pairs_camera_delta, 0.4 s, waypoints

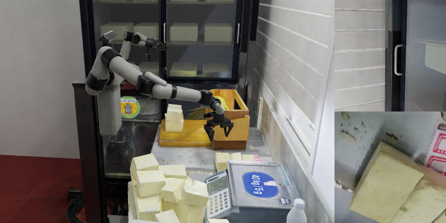R 259 128 1712, 7 93 37, 89 -23 40, 89. L -13 -412 2190, 93 19 32, -24 -33 91, 89. Camera 857, 0 -94 -34

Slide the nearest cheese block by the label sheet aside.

R: position x=-2 y=+19 z=+0 rotation rx=+0.2 ry=+0.5 rz=+1.0 grip=+1 | L: position x=-1 y=-1 z=+2 rotation rx=+0.0 ry=+0.1 rz=-0.1 grip=-1
